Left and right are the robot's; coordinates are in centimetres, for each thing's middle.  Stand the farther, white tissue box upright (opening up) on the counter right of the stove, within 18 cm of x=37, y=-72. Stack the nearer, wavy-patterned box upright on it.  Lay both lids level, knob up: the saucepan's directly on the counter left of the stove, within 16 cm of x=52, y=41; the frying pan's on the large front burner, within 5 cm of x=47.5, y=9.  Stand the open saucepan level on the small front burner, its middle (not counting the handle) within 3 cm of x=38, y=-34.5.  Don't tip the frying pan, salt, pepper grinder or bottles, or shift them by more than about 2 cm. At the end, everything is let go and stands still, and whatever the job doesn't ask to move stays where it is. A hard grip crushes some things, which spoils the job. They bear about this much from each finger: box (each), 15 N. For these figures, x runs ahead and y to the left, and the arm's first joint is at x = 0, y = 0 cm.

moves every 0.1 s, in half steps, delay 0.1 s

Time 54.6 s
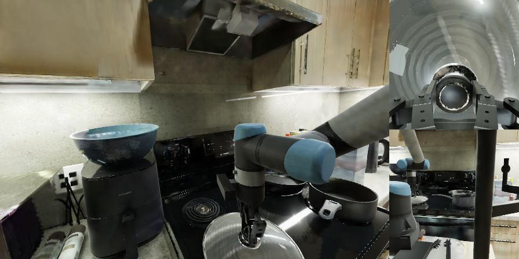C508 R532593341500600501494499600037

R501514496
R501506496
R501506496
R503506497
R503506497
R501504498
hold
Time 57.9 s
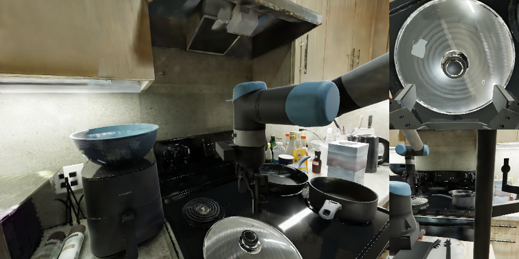C508 R533568340500600500494500600085

hold
hold
hold
hold
hold
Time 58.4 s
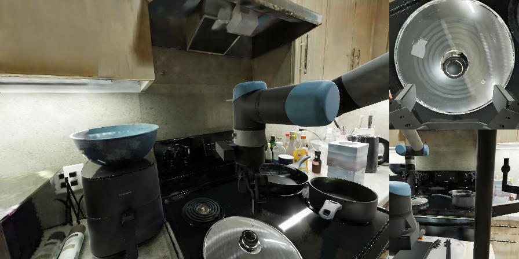C508 R533568340500600500494500600085

done
